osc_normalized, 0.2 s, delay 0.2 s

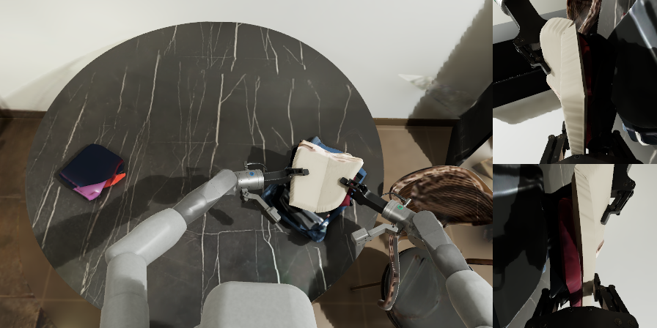R 543 -241 165, 60 76 -25, 7 27 96, 35. L 565 -113 167, 32 -91 -26, 7 29 -95, 33. Camera 19 34 1240, 47 2 -88, 8 -100 2

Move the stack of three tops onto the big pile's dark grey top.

[0.004, -0.003, 0.003, 0.000, 0.000, 0.000, 0.21, -0.001, -0.003, 0.003, 0.000, 0.000, 0.000, 0.27]
